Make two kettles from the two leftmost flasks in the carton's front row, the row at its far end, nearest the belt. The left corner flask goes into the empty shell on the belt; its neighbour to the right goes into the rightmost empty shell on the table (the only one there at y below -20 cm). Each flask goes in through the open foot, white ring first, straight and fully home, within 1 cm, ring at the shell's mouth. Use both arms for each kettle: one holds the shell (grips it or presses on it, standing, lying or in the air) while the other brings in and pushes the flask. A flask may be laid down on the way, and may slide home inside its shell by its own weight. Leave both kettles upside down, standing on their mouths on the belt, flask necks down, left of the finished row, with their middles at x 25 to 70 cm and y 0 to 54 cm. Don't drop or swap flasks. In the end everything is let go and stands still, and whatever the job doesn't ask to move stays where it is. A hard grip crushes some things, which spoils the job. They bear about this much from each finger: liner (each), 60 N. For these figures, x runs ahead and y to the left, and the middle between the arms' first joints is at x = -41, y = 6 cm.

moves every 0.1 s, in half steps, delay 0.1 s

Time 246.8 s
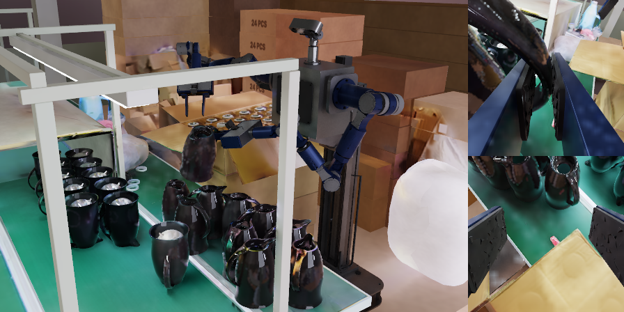C520 R461634751503582444400504500080e467599855 L485634682420515558554475581011e596670657

R521538630519470496500 L582478420562480515490
R517538629511474495500 L582488425563480513490
R521536623499470494500 L582492427563478513490
R522538618490474493500 L581500434563476511490
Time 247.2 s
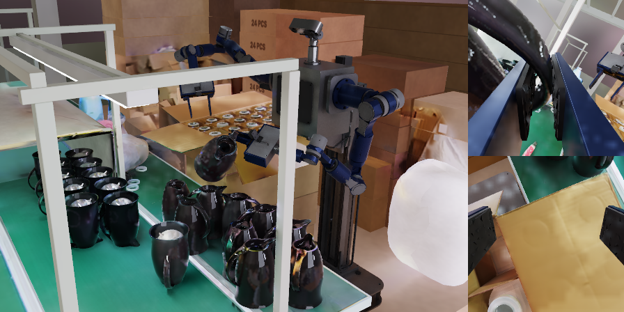C520 R466643778519586452403507475080e491572873 L503628666413480544547445569011e621675671

R520540614481474492500 L581506436561474510490
R521544615473474489500 L583510440562472508490
R521548615468474491500 L582516442563470506490
R519544602468480491500 L571520451554474505490
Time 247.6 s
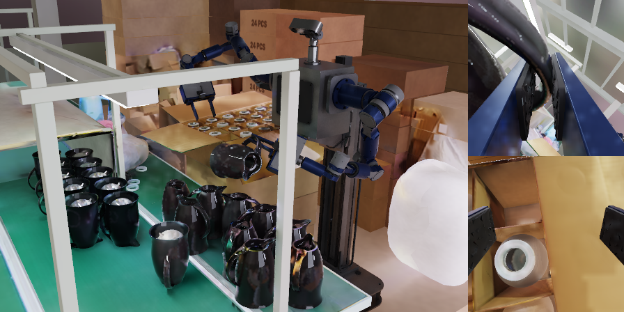C520 R470652804534574442412504453080e501570877 L520628652410458510542421545011e639667693

R515540585468484491500 L563520460548476503490
R513528557477488492500 L544518474533482501490e511438577
R508516534487492494500 L527514485520490499490
R503506514492496497500 L513510492508494498490
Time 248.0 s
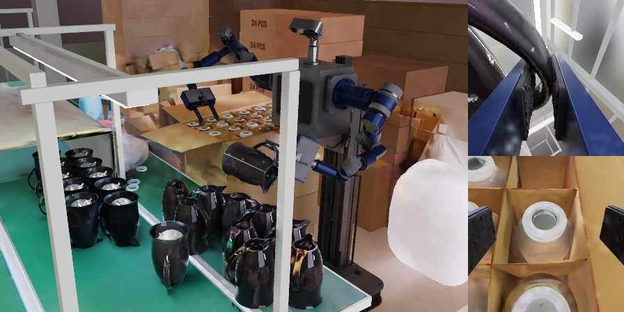C520 R473658818544561434417499444080e498573877 L530630646411456487539412528011e645656709

R501504503 L504508498
L502506501
L502506501
L501506498
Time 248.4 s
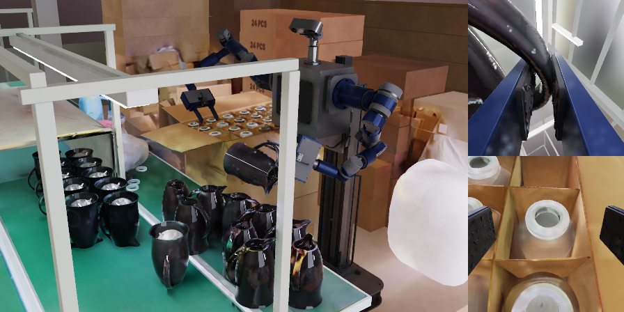C520 R473659818544560433417499444080e497574877 L530630646411456486539412528011e645654711

L501506498
L500504500
hold
hold
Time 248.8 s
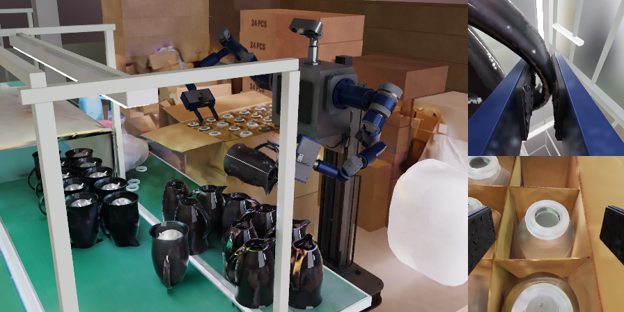C520 R473659818544560433417499444080e497574877 L530631646411457486538412528011e645654711

hold
R504512493500500500492
R509526487500500500492
R519542472
R527552460
R526542462
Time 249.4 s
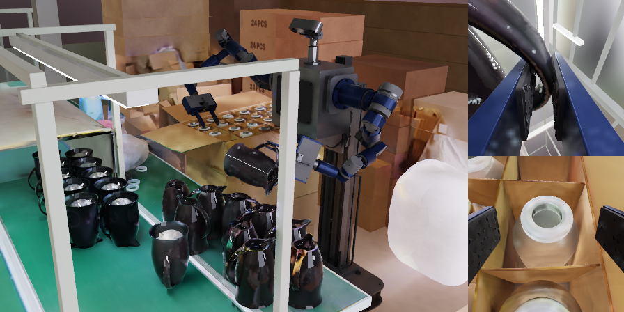C520 R476667813544560433417499444072e495575876 L530631646411457486538412528011e645654711

R521532468
R517522478e502512504
R514516483e504512505
R505508489502500501460
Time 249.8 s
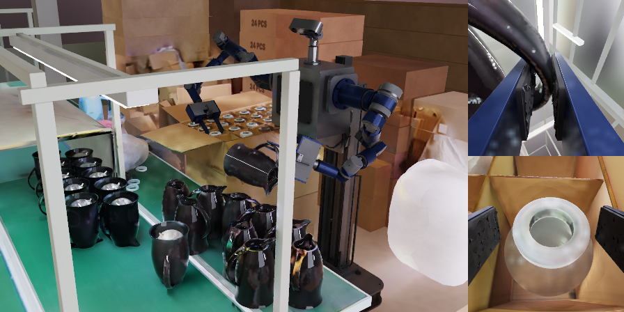C520 R481673807544560433417499444072e494577876 L530631646411457486538412528011e645654711

R501502496500500500460
R500500500500500500460
R500500500500500500460
R500500500500500500460
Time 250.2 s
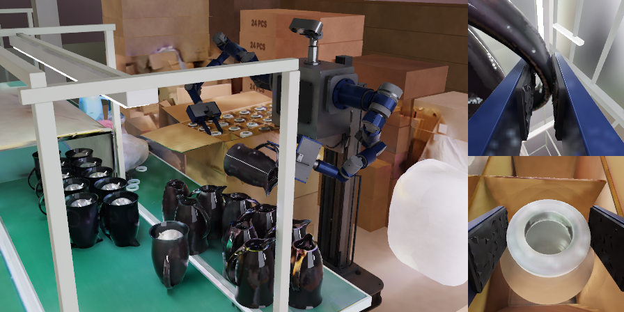C520 R481673807544560434417500444058e494578877 L530631646411457486538412528011e645654711

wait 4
R500488500
R500474500
R500452500
R500436500
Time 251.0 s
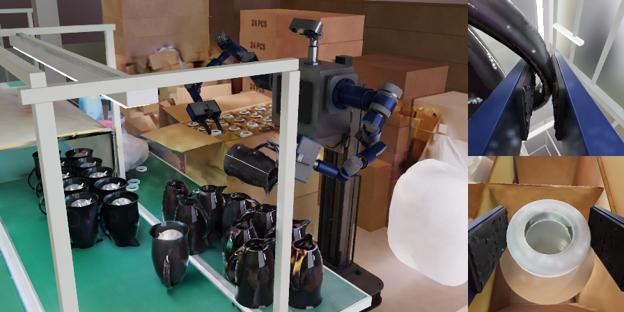C520 R481668807545561434417500444058e497576877 L530631646411457486538412528011e645654711

R500420500
R500408500
R500402500
R500400500e542502513
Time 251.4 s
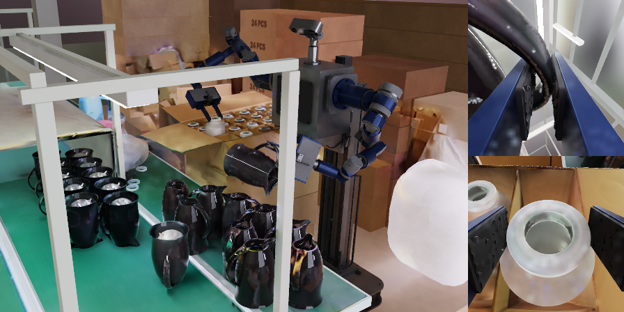C520 R480649807545561434417500444058e506573880 L530631646411457486538412528011e645654711

R499404502e534508513
R500404500
R500414493
R502426487498498503490
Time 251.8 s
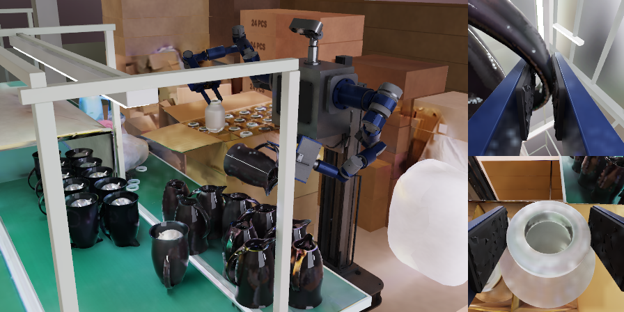C520 R481628806545560434417500444058e510574881 L530631646411457486538412528011e645654711

R509446451492488512490
R514466418489480517490e463536502
R521472396488476518490e441542494
R521478386488476521490
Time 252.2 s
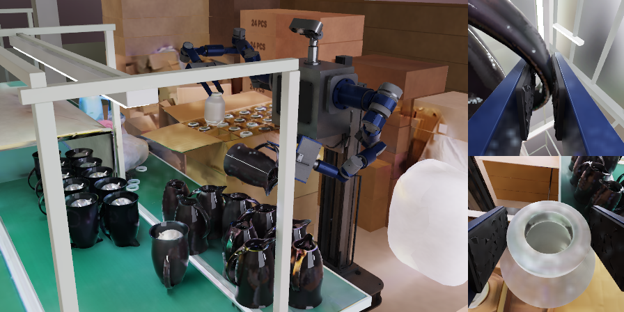C520 R483619791546561435425488435058e503578880 L530631646411457486538412528011e645654711

R523486383494478523490
R525494384500480522490
R525508387504484519490
R526516385509488518490
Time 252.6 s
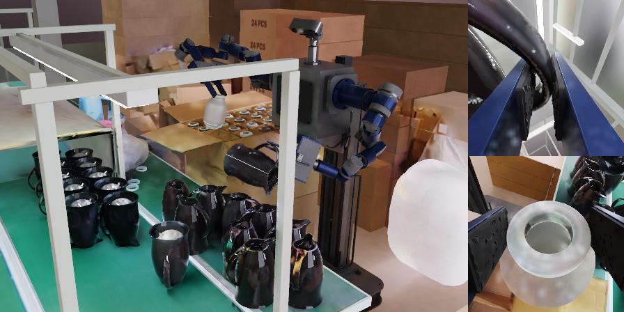C520 R488619766545568442437478426058e482586869 L530631646411457486538412528011e645654711

R527530388517492518490
R527542391523496520490
R529556399529504517490
R527566402535508516490
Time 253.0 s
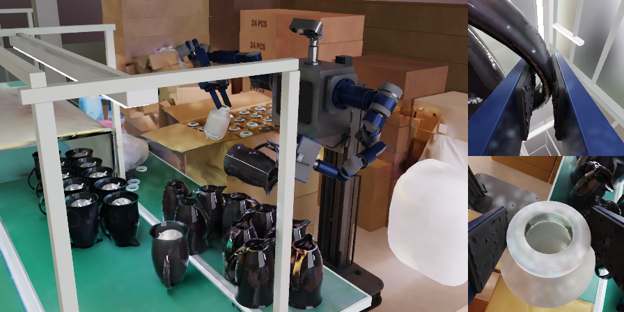C520 R494628743535582456439484422058e458593840 L530631646411457486538412528011e645654711

R526576414539512517490e446510300
R529584421542516516490e473508299
R528592430540516519490
R526596436538514523490
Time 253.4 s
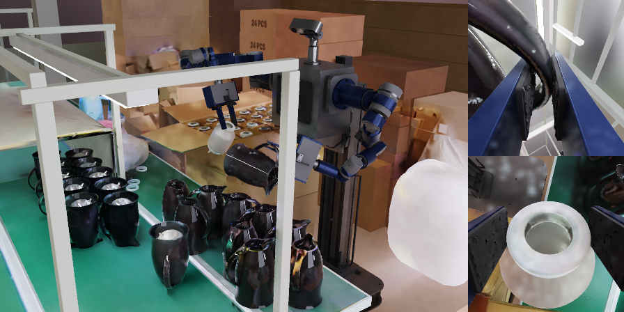C520 R499647726520596480430500428058e451595800 L530631646411457486538412528011e645654711

R522600445535514526490
R521604451534512528490
R521608458530510530490e569546361
R518612466527508535490e582556374
